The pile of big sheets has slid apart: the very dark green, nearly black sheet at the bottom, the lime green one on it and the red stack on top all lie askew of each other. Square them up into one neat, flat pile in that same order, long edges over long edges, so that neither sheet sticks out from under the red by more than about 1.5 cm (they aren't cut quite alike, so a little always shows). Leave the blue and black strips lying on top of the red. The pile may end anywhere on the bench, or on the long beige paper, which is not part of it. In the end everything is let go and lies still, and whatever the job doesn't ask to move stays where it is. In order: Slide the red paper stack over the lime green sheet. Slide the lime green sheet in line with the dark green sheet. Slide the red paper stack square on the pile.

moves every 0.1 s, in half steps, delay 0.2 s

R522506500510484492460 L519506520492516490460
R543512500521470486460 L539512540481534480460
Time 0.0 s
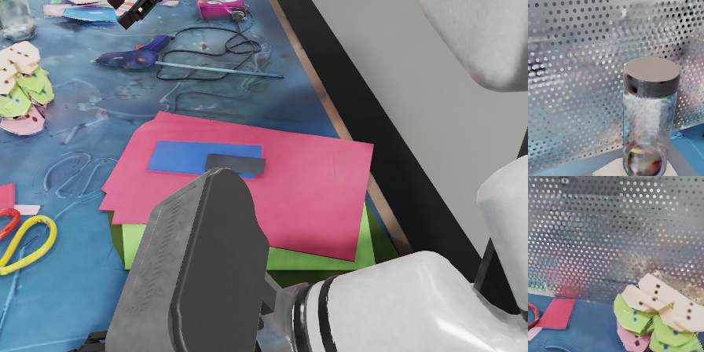C539 R445593461424557470462498593066e555555467 L464592301418556512516503599066e574555320

R550510506528464483460 L546514544476540477460
R552510506526464483466e488468573 L547514542476540477466e502476437
R550508506526462483478e485466568 L546514544476540475478e496474438
R553512510528464483494 L548512538476538477493
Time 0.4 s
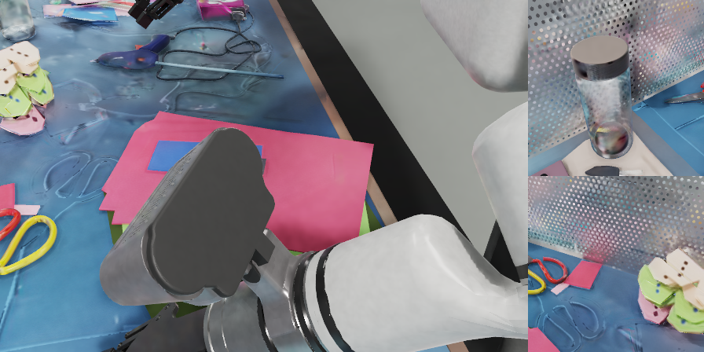C539 R455596460439570464441490580007e553552476 L472595311432570523542511590008e573553313

R551510508528464483500 L543510539476540477500
R552510506526462481500 L545512543478540475500
R549508508526462483500 L543510543478540477500
R550510506526464483500 L545512543476540477500
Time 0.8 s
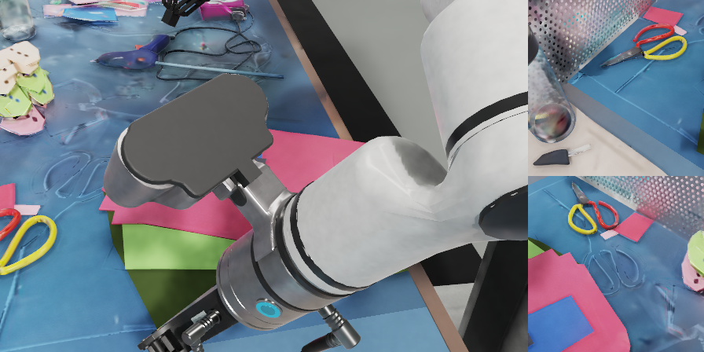C539 R465598462456583465423486562000e550547485 L481598319450582528565514575000e570549305

R550510506526464483500 L543510541476540477500
R547510507528462483500 L543510543478540479500
R544508506525466485500 L537508538479536482500
R540506506521470488500 L532508535483532482500
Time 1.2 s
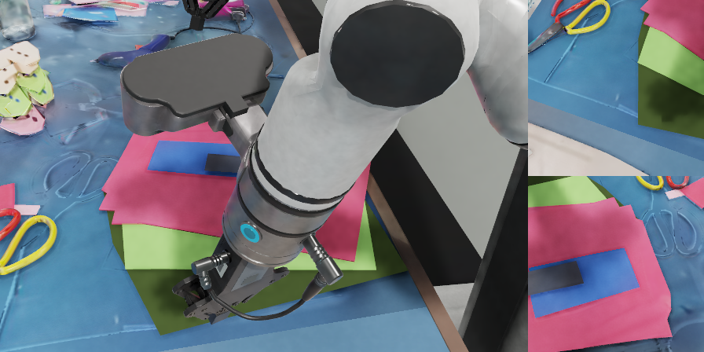C539 R477601463479594473407489534000e543541490 L492601329476594524587510547000e559545301

R526504505514480491500 L520504522488520488500
R515502505509488494500 L512502512491512492500
R506500503504494499500 L505502507496506497500
L501500504
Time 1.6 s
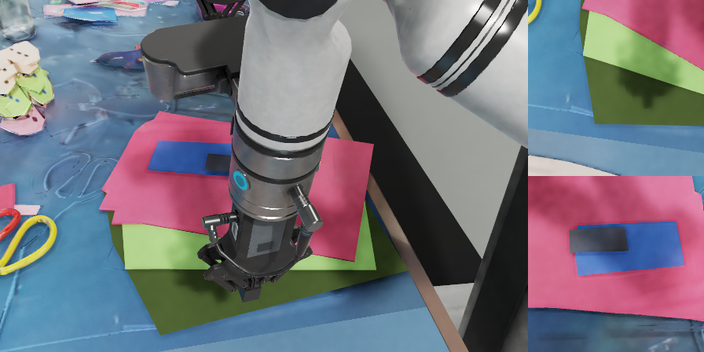C539 R483602463490598481402493518000e539539491 L498602334489598517595505532000e551543302

hold
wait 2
R473524493509504508500 L475524511493500503500
R446546483516508513500 L451548523486498508500
R439558468515506517500 L441558531484500509500
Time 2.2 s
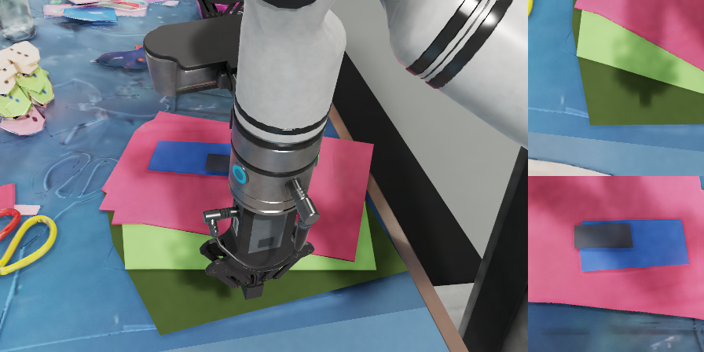C539 R481604464488598485402491519000e538540490 L496604335489598515595506531000e549543304

R443562470513506517500 L443560530484500509500
R452570474513506517500 L450566525484498511500
R456574477515506517500 L457572524484500511500
R471580480515508515500 L470578519484500509500
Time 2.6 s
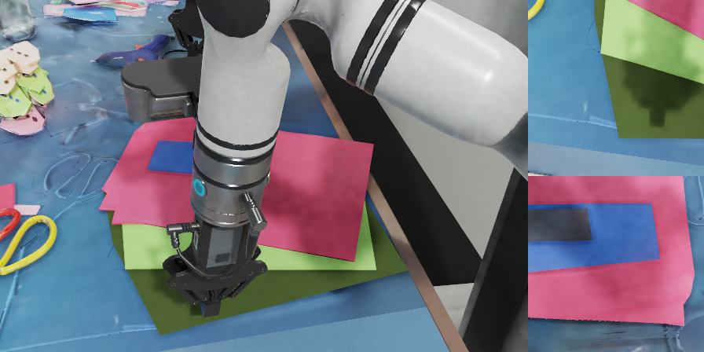C539 R469617460475597497405476521000e538545482 L485617339482598502594517531000e545546312

R483584484515508515500 L479580514484500509500
R494558487508504510500 L492554511491500504500e487496506
R502532488e494494509 L496528509e480484486
R496512487e480484520 L487506504
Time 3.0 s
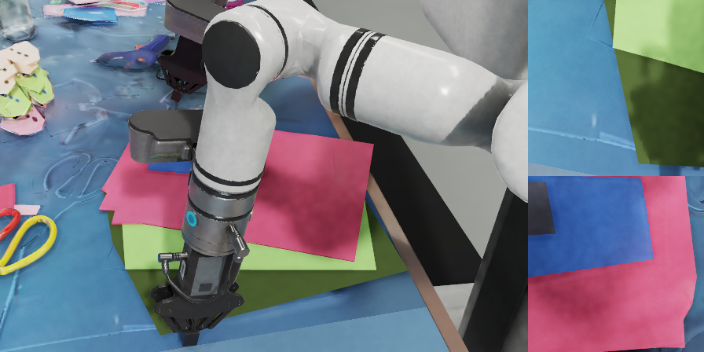C539 R465632458466594508409465523000e539550474 L482633343477597493592524530000e543548319

R492502490 L490500508
R487498465500492500500 L493498515
R485500442498486500500 L496500509e484486489
R485500430498482500500e460488488 L497500504e483484484
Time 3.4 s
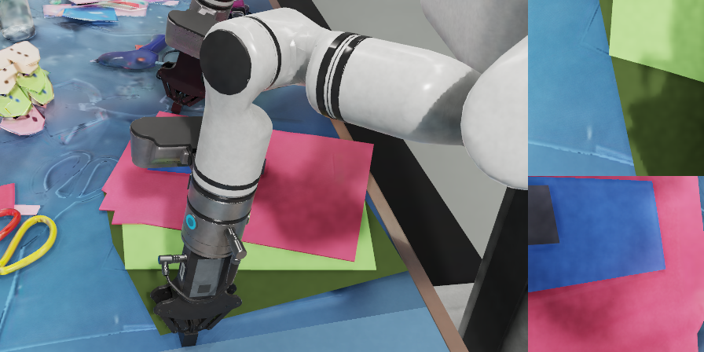C539 R464633455465593508409464522000e537549475 L480633344477597492592525529000e541547318

R487500430498482500500e457484492 L494496499
R483496440500482500500 L494498499
R481498441500482500500 L496500501500502500500
R483500431498480500500
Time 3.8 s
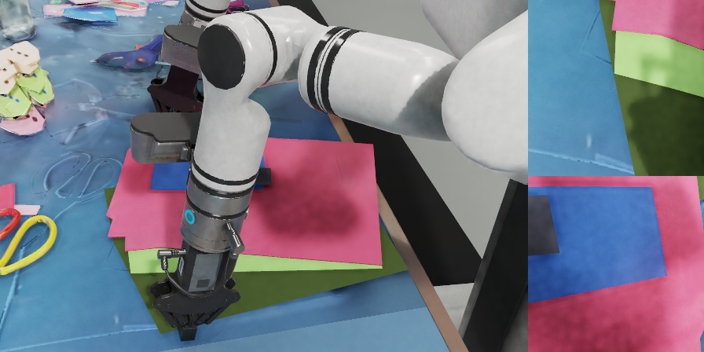C539 R461633443465594504407465511000e531547472 L479633345477597492592525529000e538545317

R483500429498480500500 Le490490490
R483500429498480500500e460482476 L498498502e488488489
R483498429498478500500e458480475 L494498501
R478496435498478500500 L496500501500502500500
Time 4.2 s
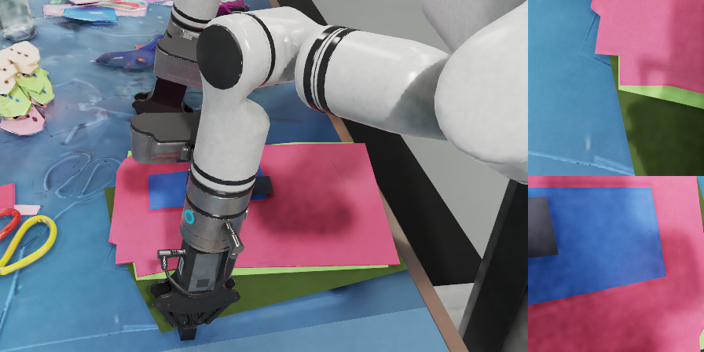C539 R458634430465594499406465497000e524545466 L479633345477597493593524528000e537544317

R482498437500480500500 L497500504
R489498433498480500500 L499500504
R493498431498480500500 L499500504
R496500456498490500500 L501500504
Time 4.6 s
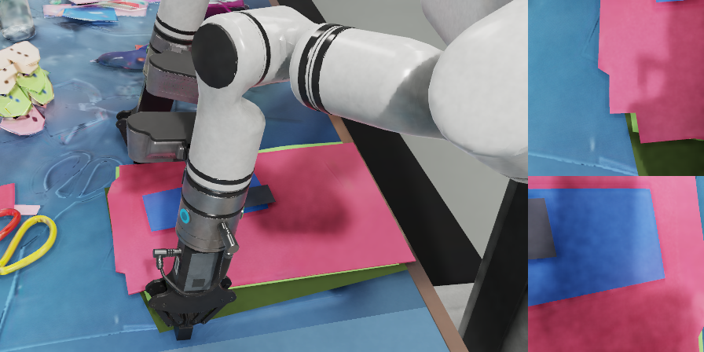C539 R454633418465594493408465482000e518543461 L478633345477597493593525528000e536543317

R501500472498496500500 L501500504e490488490
R503484493 L500482500e489484482
R502466500e486482522 L499462494
R516440523495498493500e484474552 L521442486506500499500
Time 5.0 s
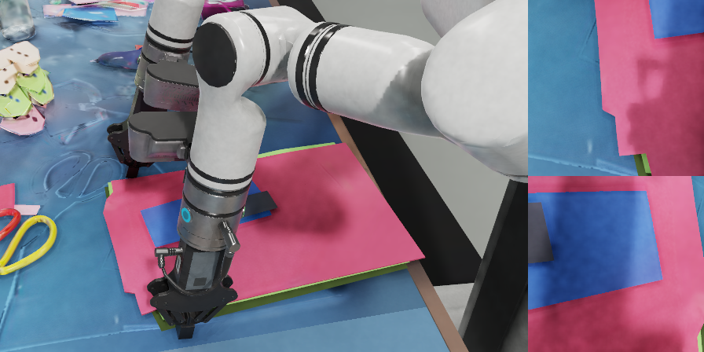C539 R453632413466594492409465478000e515541459 L479632346477597493593524527000e536542314

R530424547495496485500 L543432478511500494500
R543434572496498481500 L564440464510500490500
R554446580496496481500 L577448460510500490500
R556462578497498483500 L576462464510500492500
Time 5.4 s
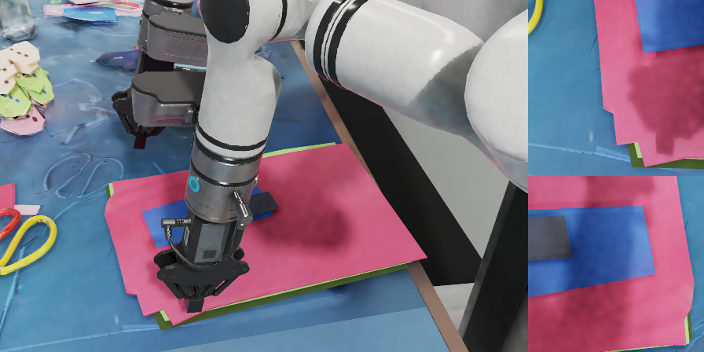C539 R459618418474596486407472476000e514536469 L485619344479598501594520528000e539539306

R549468571497500485500 L570470465507498493500
R536480548498500489500 L552482475505498493500
R520488532499500494500 L534490482503498494500
R512494512 L518496491
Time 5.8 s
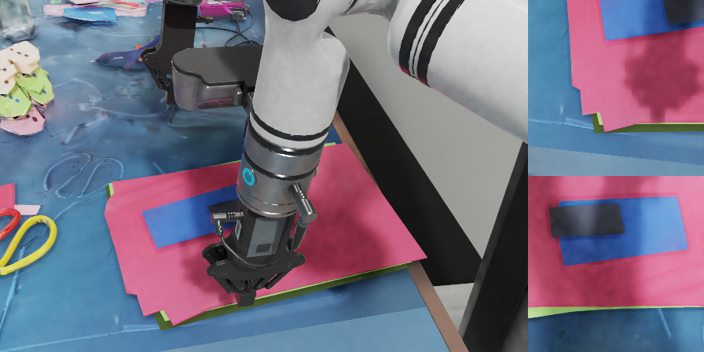C539 R468612430484597484405480475000e517532481 L497612340482598507595515529000e547537296

R503498507 L511502494
L507504497
L507502497
L506502499
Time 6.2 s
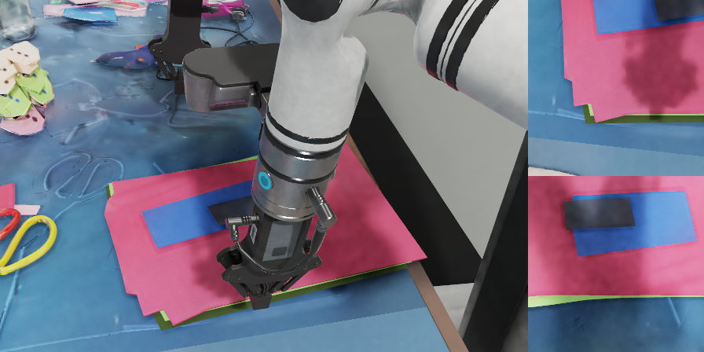C539 R470611433486598483405482475000e518531484 L500611338484598508595513529000e549536294

L504502499
L504502499
hold
hold
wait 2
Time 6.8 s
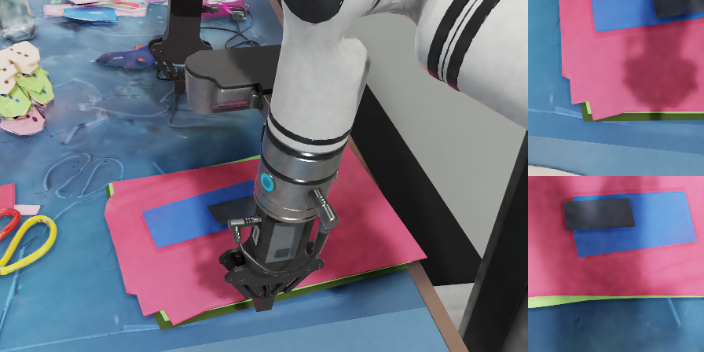C539 R470611433486598483405482475000e518531484 L500611338484598508595513529000e549536295

R544508503506500489500 L536508523503502486500
R587518505512498478500 L573518545503502472500
R606524500513494474500 L588522560505502464500
R603522496513494474500 L586522560505502464500
R604526498513496474500 L586526560505502466500
R602528498513496476500 L586528560505502466500
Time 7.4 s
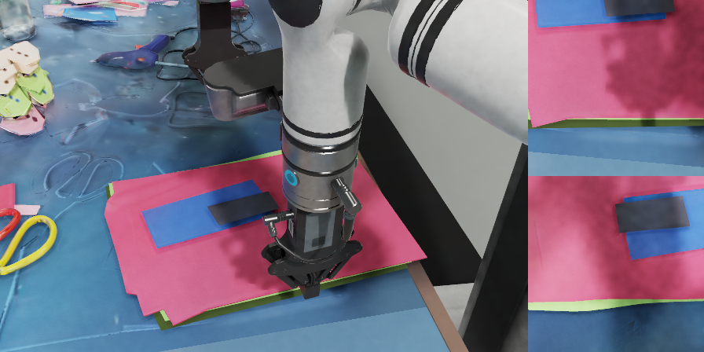C539 R486615435500600492404498473000e518533482 L514615346504599510595494529000e546538299

R600536499513496474500 L584534559505502464500
R600542499513496474500 L582538559507502465500
R586558498513496474500 L570554550507502467500
R570570495511496474500 L559568544505502466500
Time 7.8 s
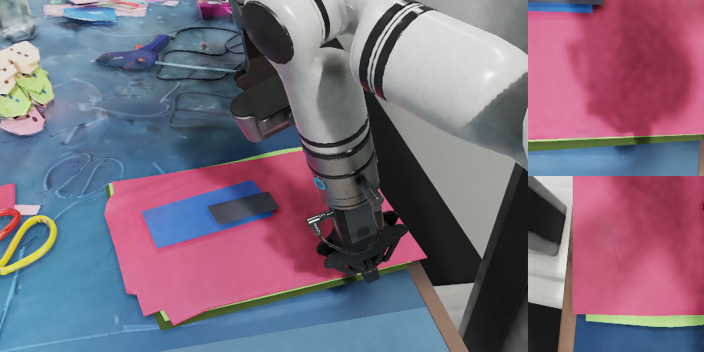C539 R506621436518598502406518472000e519537477 L532622356528595512591469528000e543543307

R536552491507498485500 L531550528504502480500
R513526486 L508522520503502494500
R503510484 L497508516
R505504483 L496504520
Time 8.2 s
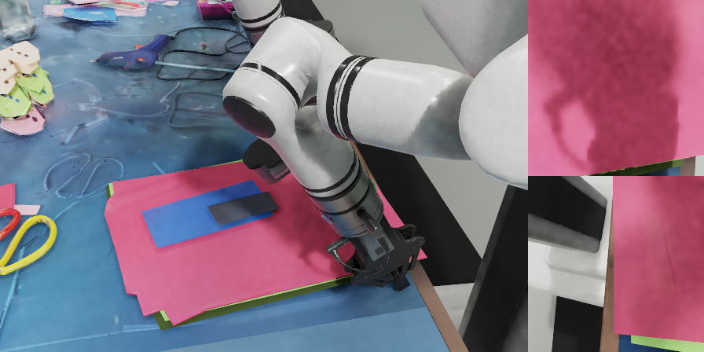C539 R518633436532594510410533473000e520541469 L541632362545588515584453526000e541546317

R508502479500500502500 L497500518
R510500482500504502500 L498500512500498500500e488492498
R509500485 L498500508e489490494
R508502491
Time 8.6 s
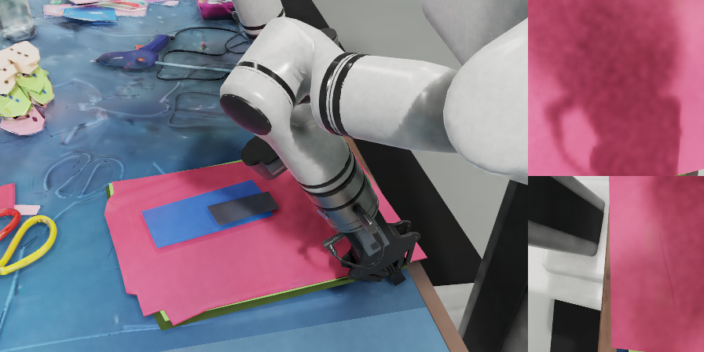C539 R519633434531595509409533474000e520542468 L541633365545588515584452526000e540546318

R505482497 L498482498
R504464501 L501464494
R518454481501500496500 L485440481502500511500
R537452458502500492500 L468426465502498519500
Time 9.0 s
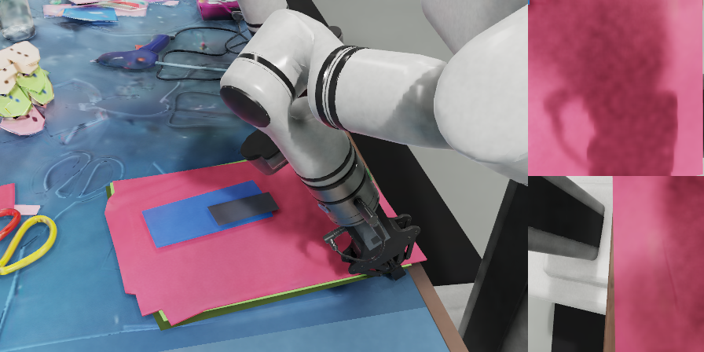C539 R520631432531595509409533474000e520542467 L541630366545588515584453527000e539544316

R552466431500498490500 L453428448502498523540
R557480426500498488500 L447438437500498522540
R562494422500498488500 L442444434502496523540
R564500423502498490500 L440446433502496521537
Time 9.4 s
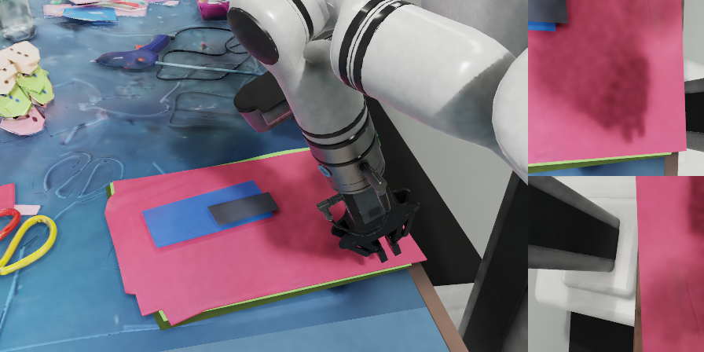C539 R529623423538592510411539476000e518543460 L532614358531593518590465526029e541539304

R564508423502496490500 L445454436500498518525
R562514422502496490500 L452460446501498516512
R554534431502498490500e500494429 L466472463500498512500
R548552440500498490500e493484431 L478484475498498508500
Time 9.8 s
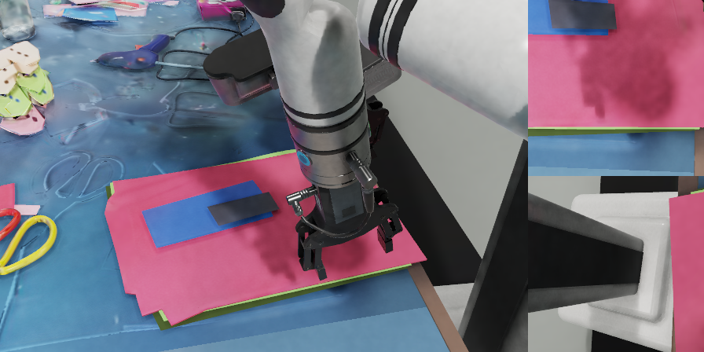C539 R541624408544589513414546477000e519545447 L521605347517596520593477528065e543533295

R521540465 L492492490
R507522483 L497498495
R495510495
R487502493
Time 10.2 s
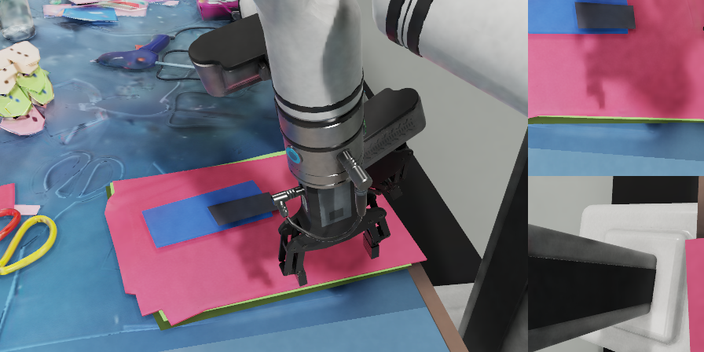C539 R546632401548587513416550477000e519543437 L518602344514597520594481529065e544530292

R476498499500496502500e476476487
R466500508500490502500e472472486
R467500510500494502500
R480502506
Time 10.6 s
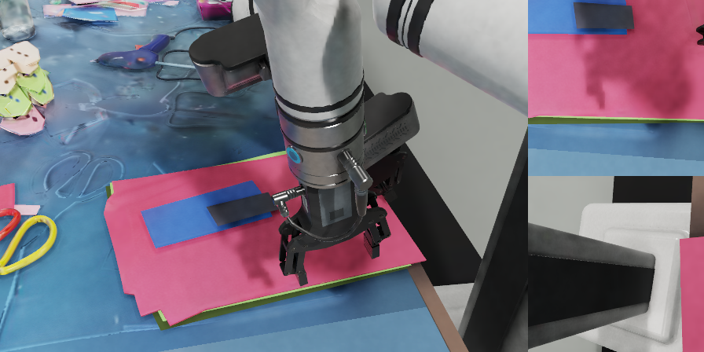C539 R542632401548587514418550473000e517541435 L518602344514597520594481528065e544530292

R496500501
hold
hold
hold
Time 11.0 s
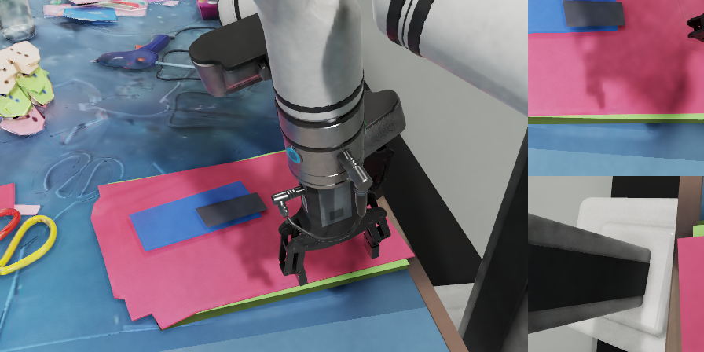C539 R540632402547587515417550474000e515539435 L518602344514597520594481528065e544530292

R502482500
R506464501
R480450520497498504500
R450442535493500507500
R427450551492502511540e456460581
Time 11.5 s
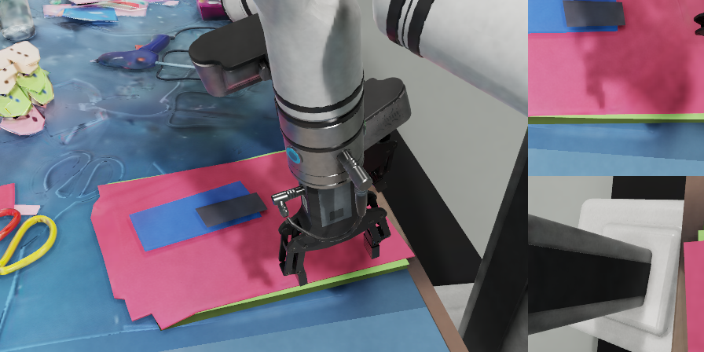C539 R540626403546588514417548472000e512537440 L518602343514597520594481528065e544530292

R422458556492504511540e462458580
R417464557492504511540
R417466557492504511537
R419468558492504511524
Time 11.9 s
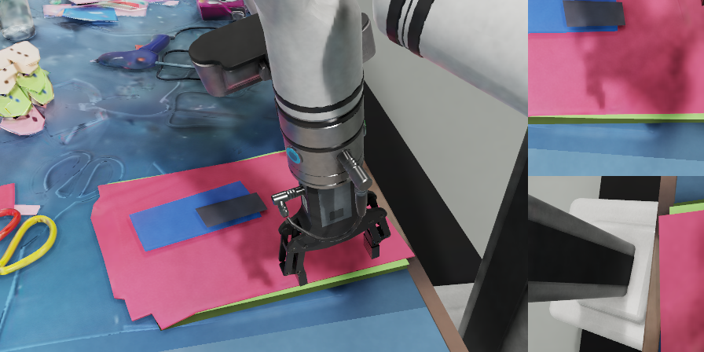C539 R525616412540591507414540470042e506530454 L518602343514597520594481528065e544530292

R419470558492504511512
R421472558494504509500
R421472558494502509500
R419472558492504511500
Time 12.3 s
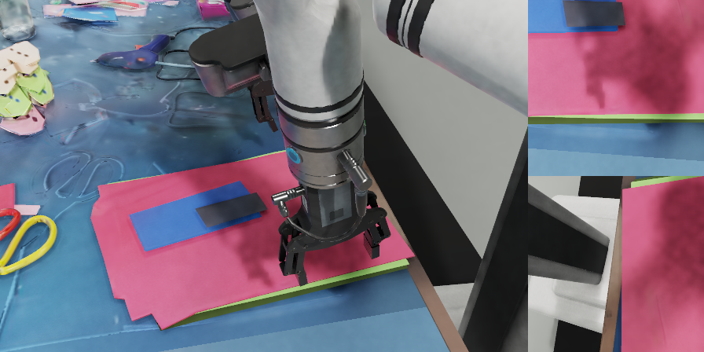C539 R510611422534594501411533468065e504524466 L518602343514597520594481528065e544530292

R419472560492506511500
R428476553492504509500
R436480547495504507500
R457488530495504505500
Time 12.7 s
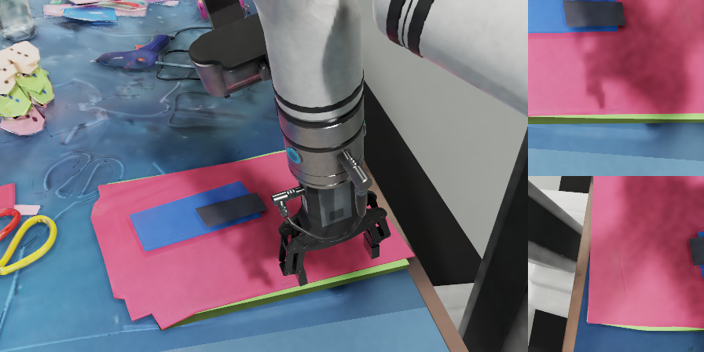C539 R492604434526596495408523467066e504517476 L518602343514597520594481528065e544530292

R474492519
R492496509
hold
hold
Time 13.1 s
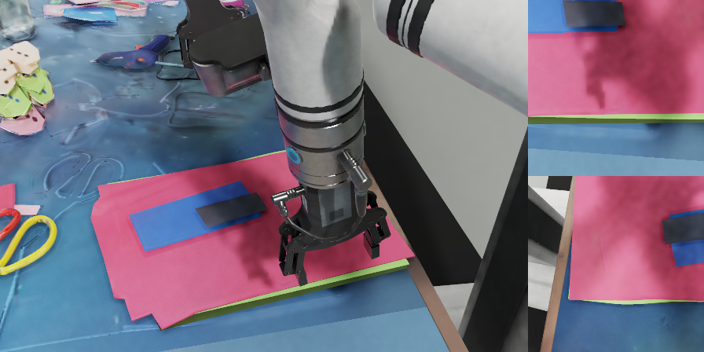C539 R486603438524597492407520468066e504515479 L518602343514597520594481528065e544530292

hold
hold
hold
hold
